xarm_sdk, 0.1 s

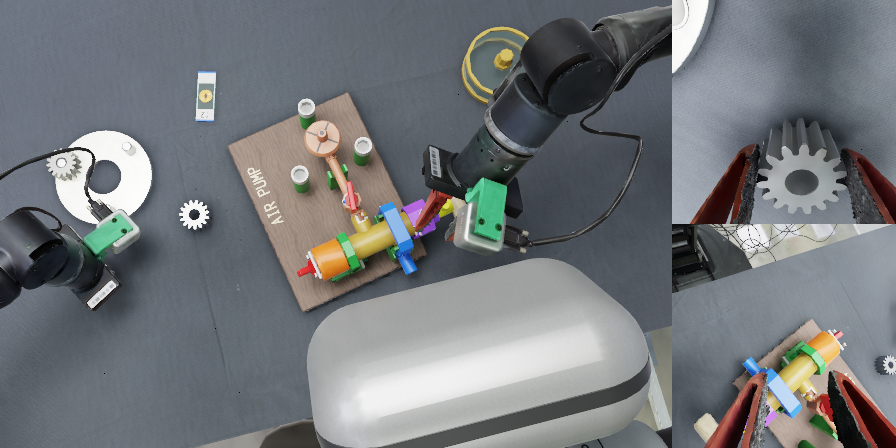R 274 -70 245, -37 52 -77, 48 82 32, 29. L 356 365 25, -1 -1 -100, -88 -48 1, 42. Camera 166 75 1037, 17 -5 -98, -26 -96 0
right.set_servo_cartesian([273.9, -69.8, 244.7, 157.2, -33.1, 162.7])
right.set_gripper_position(273)
left.set_servo_cartesian([356.3, 364.7, 24.8, 179.6, -0.1, -61.5])
left.set_gripper_position(391)

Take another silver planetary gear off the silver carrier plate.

right.set_servo_cartesian([274.0, -69.6, 244.7, 157.2, -33.1, 162.7])
right.set_gripper_position(278)
left.set_servo_cartesian([356.4, 364.7, 21.5, 179.9, -0.5, -61.6])
left.set_gripper_position(0)
